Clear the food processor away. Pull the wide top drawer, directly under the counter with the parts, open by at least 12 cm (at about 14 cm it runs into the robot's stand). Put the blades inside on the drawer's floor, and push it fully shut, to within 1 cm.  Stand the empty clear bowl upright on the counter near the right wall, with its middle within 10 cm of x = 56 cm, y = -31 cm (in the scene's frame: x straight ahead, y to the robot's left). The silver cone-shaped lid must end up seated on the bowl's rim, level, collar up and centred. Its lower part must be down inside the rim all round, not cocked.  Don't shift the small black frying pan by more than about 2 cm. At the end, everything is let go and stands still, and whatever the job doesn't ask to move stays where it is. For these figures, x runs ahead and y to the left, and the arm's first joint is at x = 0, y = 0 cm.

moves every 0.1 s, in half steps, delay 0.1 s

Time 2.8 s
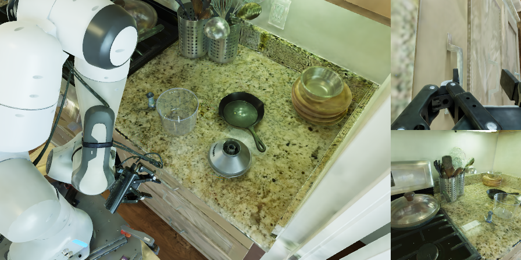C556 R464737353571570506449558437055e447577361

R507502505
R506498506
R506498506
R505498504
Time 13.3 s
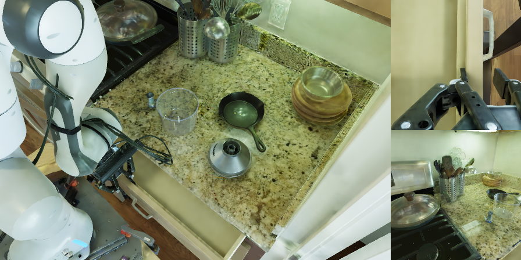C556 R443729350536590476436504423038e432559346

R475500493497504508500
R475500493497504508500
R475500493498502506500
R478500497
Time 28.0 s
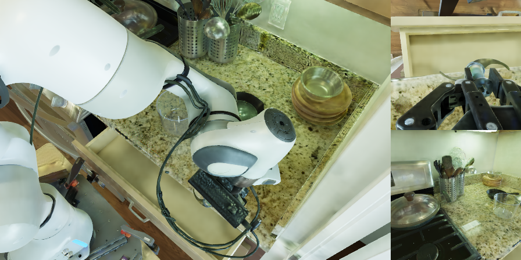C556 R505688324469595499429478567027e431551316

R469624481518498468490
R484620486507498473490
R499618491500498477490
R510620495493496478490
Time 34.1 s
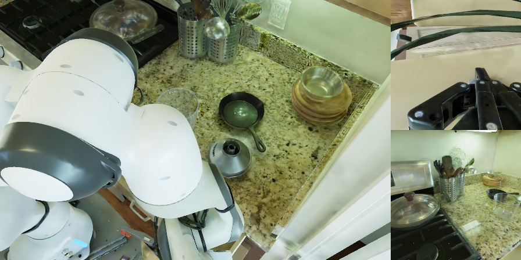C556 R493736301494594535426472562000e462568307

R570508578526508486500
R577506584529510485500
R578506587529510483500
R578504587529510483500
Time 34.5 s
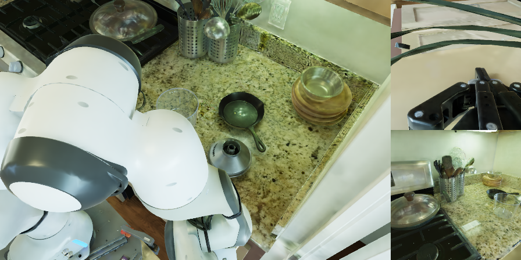C556 R499736308501590543427472562000e463570305

R572504578527508484500
R565504569524506487500
R553504555518506491500
R544506545515504495500
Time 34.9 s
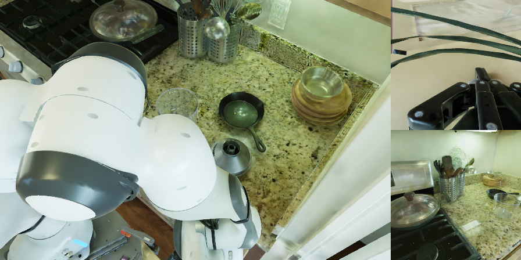C556 R508736320511584553427470561000e465572303

R537506538512504496500
R534508535510502497500
R534508535510502497500
R534508535508502496500
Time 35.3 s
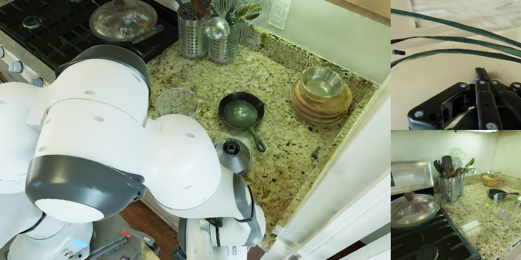C556 R512735324513582556427470561000e467573303

R530508530508502496500
R526508524507502498500
R519508517506502500500
R516508514
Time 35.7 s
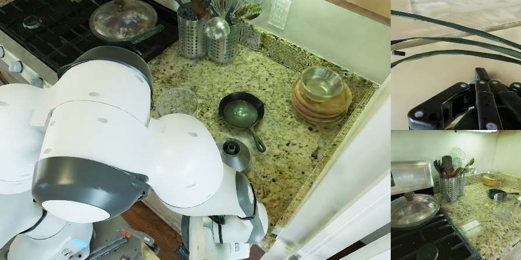C556 R514735326514581557426470561000e467574304

R512508513
R512508513
R512508513
R511506512
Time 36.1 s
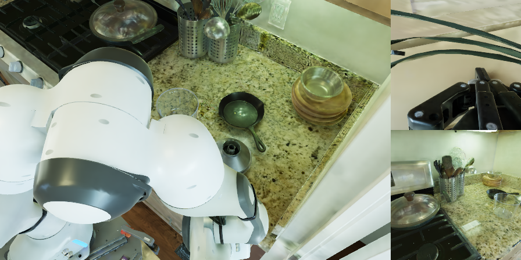C556 R515736327515581557427470561000e468574303

R511504512
R511502512
R511502512
R510500514
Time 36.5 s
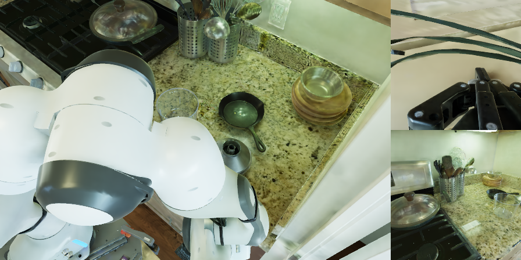C556 R515736326515580558427469561000e468575303

R510500514
R498490499498498506500
R484478484492496512500
R466456463484490522500
R448436444474486531500
R448406448468486531500
R448384461466488531500
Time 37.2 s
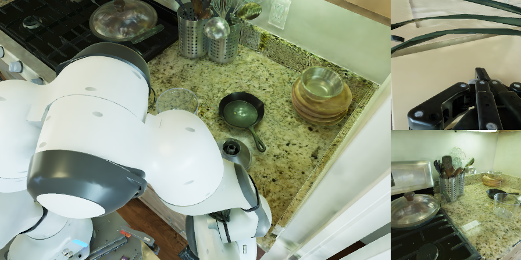C556 R514733322504584554427466559000e465572305

R455364482465488526500
R460354494465488526500
R462342499464488525500
R465338498464490525500
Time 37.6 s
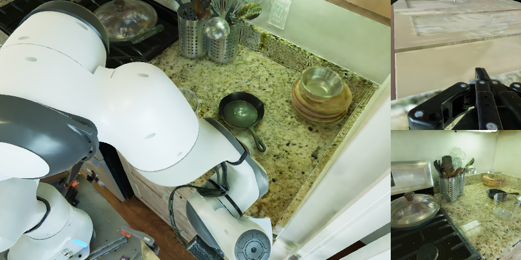C556 R513715320488591540427465558000e452561311

R465328498460490524500
R468320500457488525500
R468336519459490520540
R468358537461494514540
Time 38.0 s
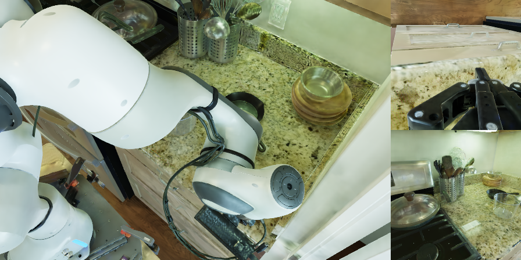C556 R510690322473594522427465558001e435552313

R454402571466498505537
R443434597471500498528
R430468622476502490518
R420490633479502482509
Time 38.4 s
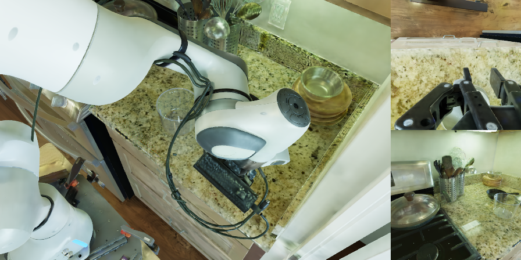C556 R506674337470595510426470561034e424549314

R416504638483504477500
R415510640484506473500
R420510639486506472500
R423510641489508471500
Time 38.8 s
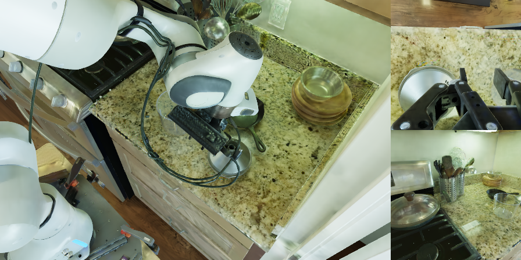C556 R497673359476597504425479562039e417548317

R427508642491508471500
R430508641491508471500
R434508640491508471500
R440512642491506471500
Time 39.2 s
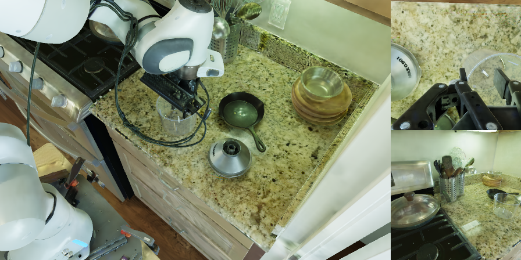C556 R483673388488599500424491565039e413548321

R449512639491506471500
R458514638492506474500
R474514610494506481500
R487514586496506486500
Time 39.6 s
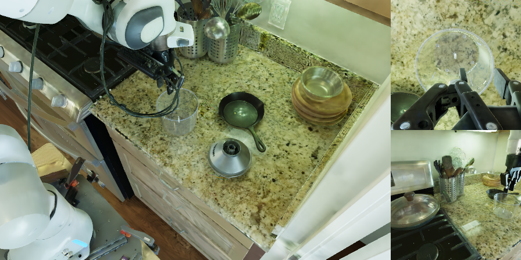C556 R472673409500600496425503566039e414549326

R502514547498504489500
R512512521497502490500
R513510505498502493500
R513506500498502493500
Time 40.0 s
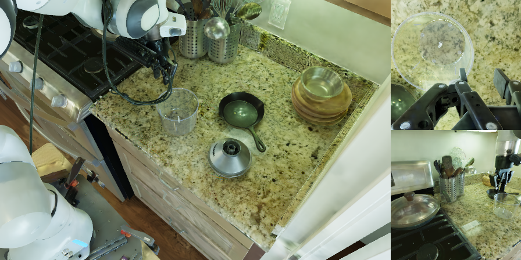C556 R470675418503600495426505567039e418550330

R511504498498502493500
R510504495498502493500
R508504496
R505504498
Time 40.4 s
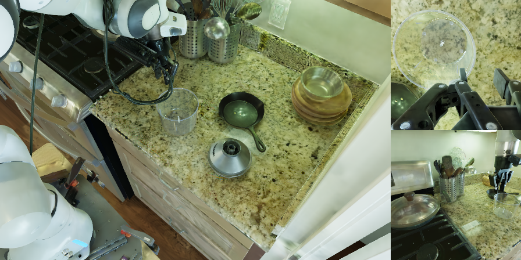C556 R471675418505600495427507568039e418550331

R503504499
hold
hold
hold
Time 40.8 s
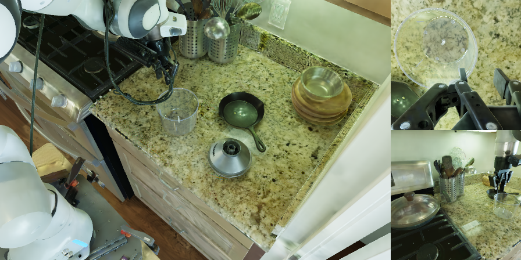C556 R471675418506600494427508568039e419550331

hold
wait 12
R494512492506498494500
R490528486510500489500
R488548479513500488500
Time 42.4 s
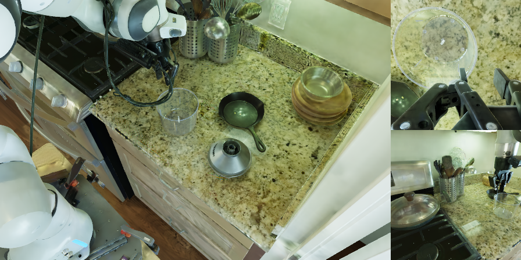C556 R471676418507600496427507568039e419550331

R488560475511500487500
R490566480507500492500
R497568484504500495500
R502562494
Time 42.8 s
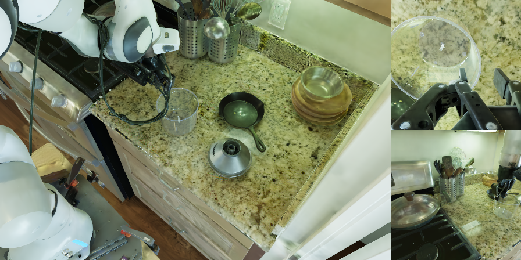C556 R470685415513599502427508567039e418550330

R504560501
R504544506
R504528508
R504516508
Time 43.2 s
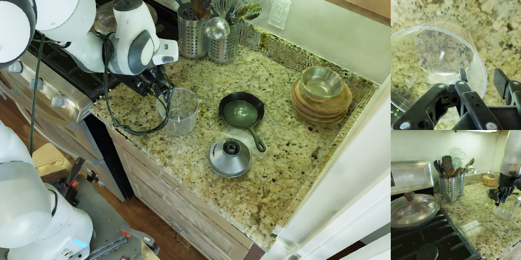C556 R470692414514599502427509567039e422551333

R504508508
R506504508
R506504508
R504504508
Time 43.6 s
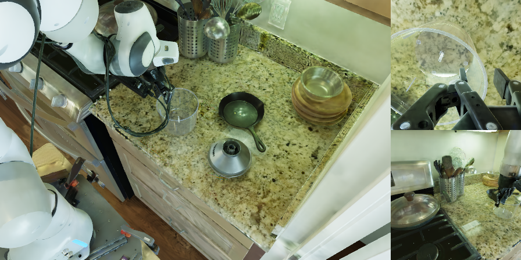C556 R470693414514599502427508567039e423552333

R504504508
R504504506
R504502506
R504502501
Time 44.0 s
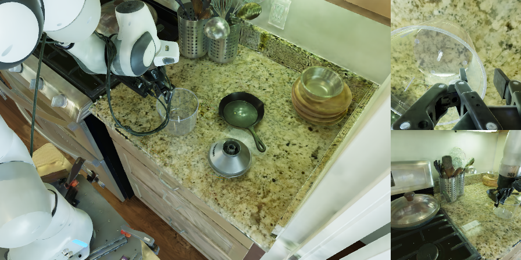C556 R470693415513599503427508568039e424552334

hold
hold
hold
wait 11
R498498499500500500460
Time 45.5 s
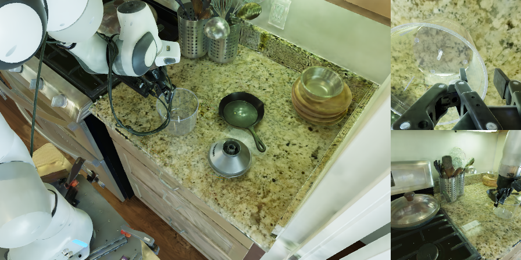C556 R470694415513599503427508568039e425552334

R498498499500500500460
R498498499500500500463
R499498497500500500473
R499498497500500500483
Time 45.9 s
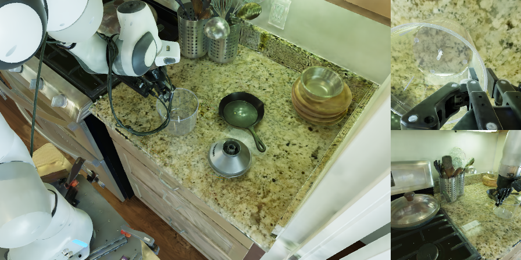C556 R470694415513599503427508568012e425552334

R499498497500502500493
R499498497500500500493
R499498497500500500493
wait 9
R502476501
R504452501
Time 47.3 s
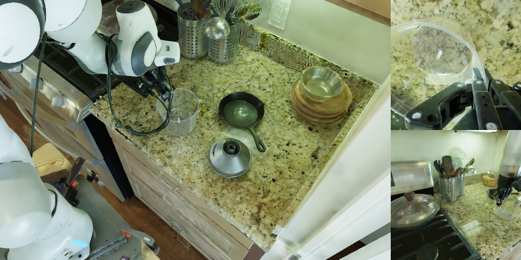C556 R470693415513599503427508568006e423552333

R510414501
R516386502
R540388499
R560404498
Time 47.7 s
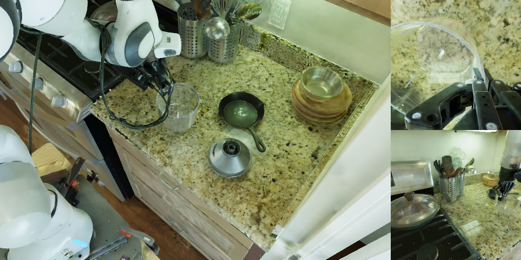C556 R471683414513599502428508569006e418550330

R600438493
R635470490
R667490489
R685502491
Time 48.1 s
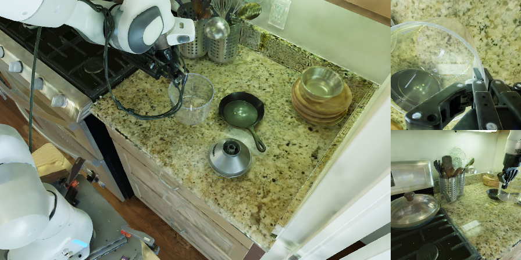C556 R484672411515599503428509569006e415549326

R694510491
R698514491
R693518483
R687518474
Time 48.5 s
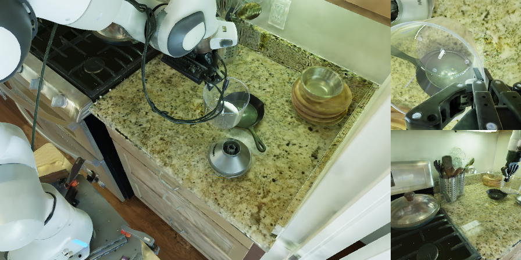C556 R510671406514599504428507569006e427552328

R676520462
R671520454
R663522445
R661522440
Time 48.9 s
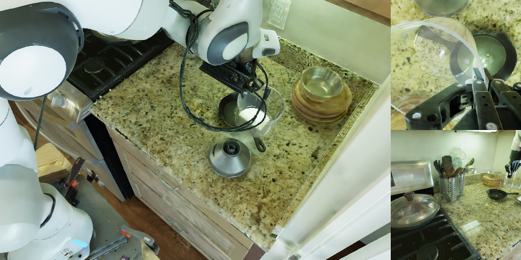C556 R534671398513599504428507569006e439556330

R647528443
R634532449
R602554470
R576572484
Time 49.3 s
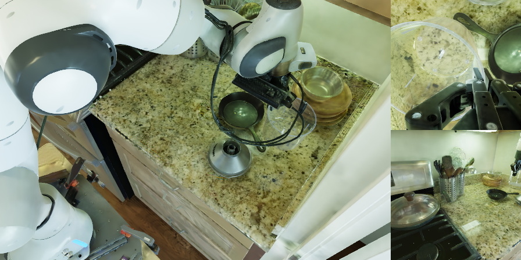C556 R553673387514599503428508569006e449561329

R547592499
R533602507
R529596508
R529588508
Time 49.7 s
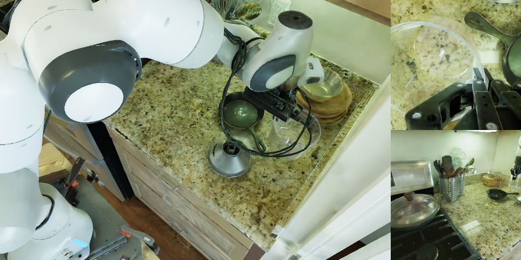C556 R557683385511599503428506569006e456566330

R528572505498496495494
R528558505496496494494
R527542503496496494494
R527530503496496494494
